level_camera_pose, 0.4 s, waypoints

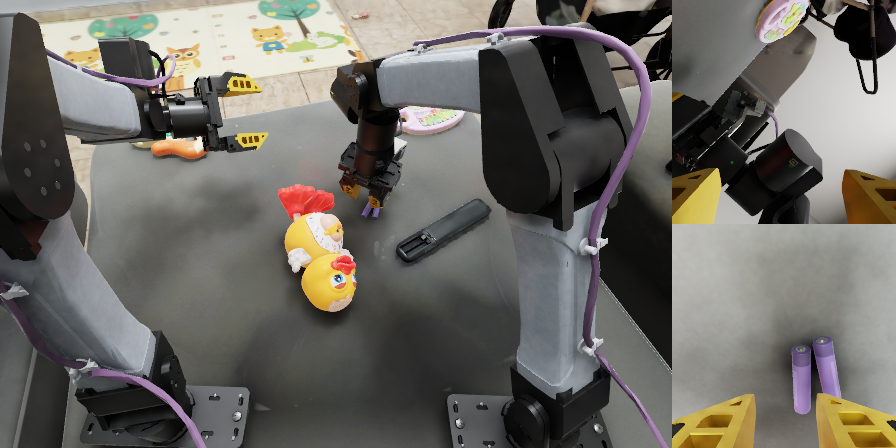R 66 518 432, -2 100 2, 88 2 -48, 27. L -117 380 487, 87 24 43, -13 -74 67, 59. Camera 551, 2 81 58, 100 -2 0
R516630358498600502588502452027 L471595372587524543487426567059

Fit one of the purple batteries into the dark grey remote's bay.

R516637356500600499589499455025 L471595372587524543487427567060
